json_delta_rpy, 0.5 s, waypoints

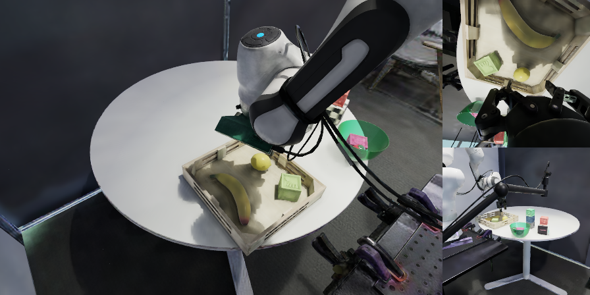R 555 96 105, 8 -20 -98, 94 33 1, 88. Camera 222 490 608, 56 -44 -71, -61 -79 1

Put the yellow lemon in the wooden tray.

{"arm": {"position": {"x": -14.4, "y": 1.2, "z": 39.0}, "rotation": {"roll": -1.0, "pitch": 0.2, "yaw": -0.9}}}
